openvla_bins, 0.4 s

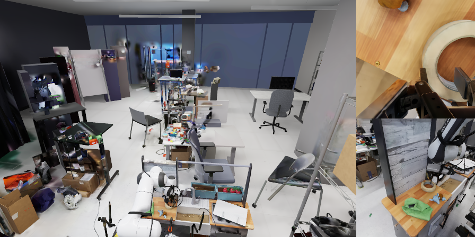R -61 855 1808, 0 91 41, -40 -38 83, 40. Camera 1710, 0 -92 -40

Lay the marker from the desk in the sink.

102 99 90 126 112 119 115
